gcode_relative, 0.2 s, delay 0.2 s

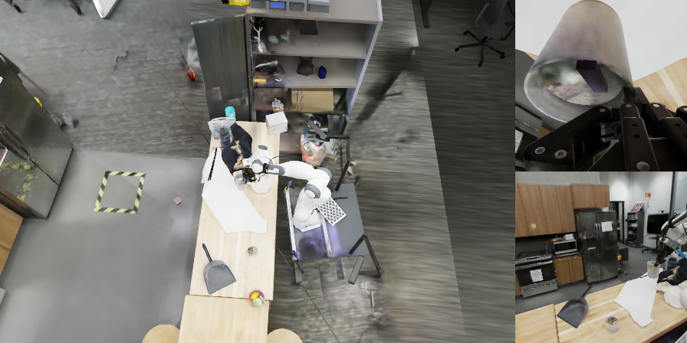R 391 -230 318, 39 31 -87, -71 70 -7, 6. Camera 425 956 2787, -5 -46 -89, -99 11 -1

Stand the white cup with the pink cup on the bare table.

G91 G1 X-3.7 Y65.8 Z-8.4 A0.0 B0.0 C8.0 S0.0
